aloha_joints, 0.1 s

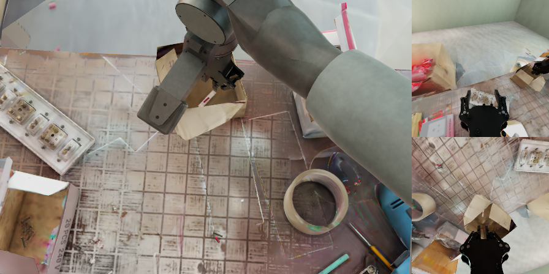R joints 104 -1 -125 -53 28 -16 70, 516 0 105, 5 2 -100, 52 85 4, 12. L joints 12 64 -22 -125 -81 54 13, 471 333 212, 80 -23 -56, -26 -96 2, 70. Camera 149 -22 949, 31 3 -95, 9 -100 0
[0.212, 1.120, -0.383, -2.174, -1.410, 0.950, 0.226, 1.00, 1.820, -0.013, -2.186, -0.927, 0.484, -0.275, 1.220, 0.18]

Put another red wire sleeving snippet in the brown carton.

[0.212, 1.120, -0.383, -2.174, -1.410, 0.950, 0.226, 1.00, 1.765, -0.044, -2.201, -0.862, 0.489, -0.204, 1.202, 0.00]
